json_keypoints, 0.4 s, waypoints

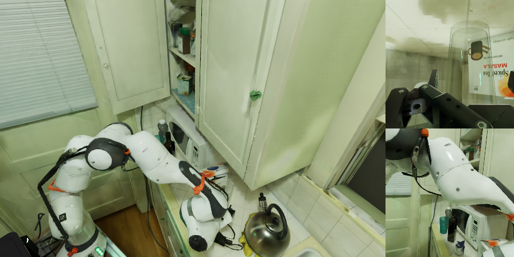R 503 -394 94, 85 19 -49, -22 97 0, 88. Camera -77 -654 1006, 64 49 -59, 61 -79 1
{"arm": {"points": [400.5, -417.0, 152.8, 514.6, -446.5, 94.4, 490.5, -341.1, 94.0]}}

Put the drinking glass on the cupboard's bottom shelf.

{"arm": {"points": [436.5, -415.6, 114.4, 551.4, -440.2, 54.7, 522.4, -335.6, 54.7]}}
